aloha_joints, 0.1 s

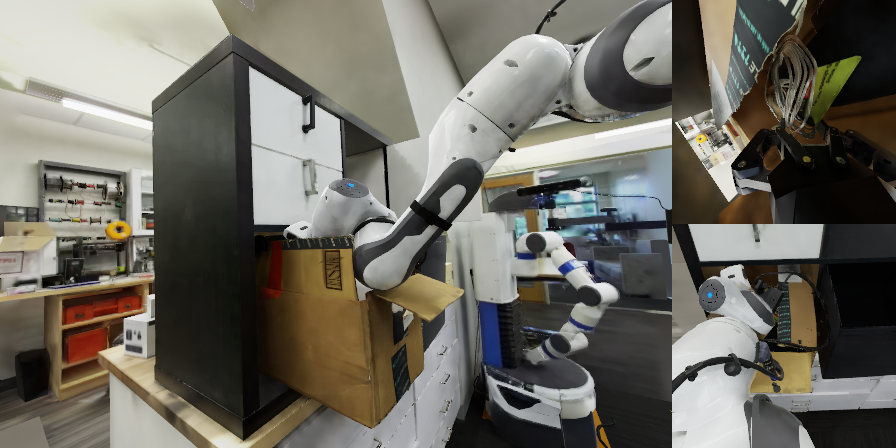R joints 23 38 -24 -94 -32 168 -13, 828 40 202, 65 -26 -71, -52 52 -67, 58. Camera 367 522 356, 57 -82 6, -82 -57 -5
[0.402, 0.656, -0.412, -1.642, -0.560, 2.925, -0.227, 0.66]

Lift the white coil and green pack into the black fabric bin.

[0.401, 0.666, -0.414, -1.638, -0.568, 2.927, -0.223, 0.20]
